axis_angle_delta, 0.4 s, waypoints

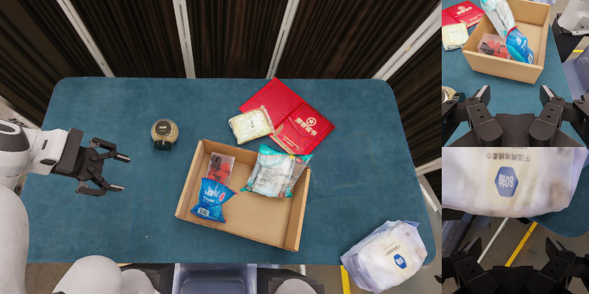R 77 -574 112, 17 11 -98, 56 -83 0, 85. L 316 251 241, -2 -71 -70, -100 -1 5, 68. Camera 161 -11 872, 36 1 -93, 6 -100 1

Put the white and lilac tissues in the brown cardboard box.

right position: 2.4 1.6 -5.5; rotation: -0.60 0.77 -0.23 2.1; gripper: 8.5
left position: 0.0 0.0 0.0; rotation: 0.94 0.04 -0.34 0.4; gripper: 6.8
